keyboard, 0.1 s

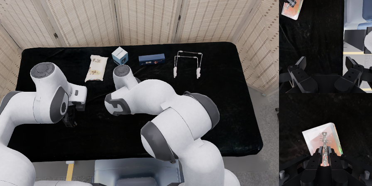R -92 1081 487, 0 100 0, -65 0 -76, 10. L -292 844 327, 1 100 -4, -1 -4 -100, 85. Camera 1139, -2 89 45, 100 2 0

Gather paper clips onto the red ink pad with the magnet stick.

R> d1 s1 x10
